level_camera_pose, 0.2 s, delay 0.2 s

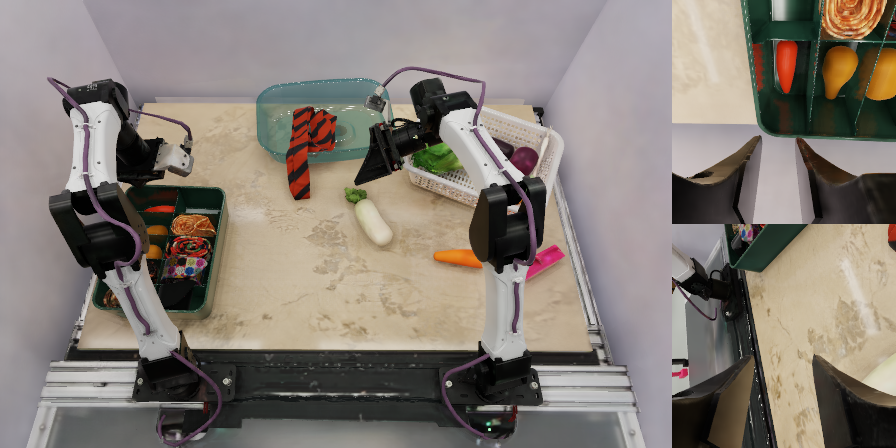R 56 766 533, -91 39 -14, 22 74 64, 49. L -417 817 561, 12 99 6, -4 7 -100, 28. Camera 977, 0 88 48, 100 0 0
R514692383409539486522574564049 L396704390512599506496507400028

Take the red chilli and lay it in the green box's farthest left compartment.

R514692383409539486522574564050 L396702390512599509497509400029
